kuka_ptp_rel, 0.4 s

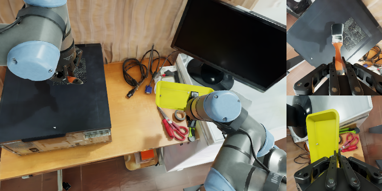R joints -48 -61 -156 -41 69 146, 342 -307 179, 38 -13 -92, -87 27 -40, 6. L joints -101 -93 -107 -68 95 -57, 475 106 300, 7 6 -100, 72 -70 1, 22. Camera 72 6 851, 46 -20 -86, -21 -97 11

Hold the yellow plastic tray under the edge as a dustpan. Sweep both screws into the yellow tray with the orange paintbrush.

R: PTP_REL {A1 -20.68, A2 -0.86, A3 -1.99, A4 10.46, A5 9.29, A6 -29.42}
R: GRIP(0.2)
L: PTP_REL {A1 3.36, A2 -1.60, A3 -12.80, A4 26.78, A5 11.55, A6 9.22}
L: GRIP(0.0)
